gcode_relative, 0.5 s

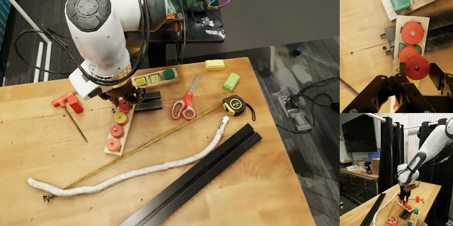R 556 -32 80, -8 -3 -100, 11 99 -4, 35. Camera 864 103 642, -45 0 -89, -2 100 1

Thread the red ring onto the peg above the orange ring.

G91 G1 X-0.8 Y-3.7 Z-3.5 A-0.3 B-0.1 C-0.7 S0.0
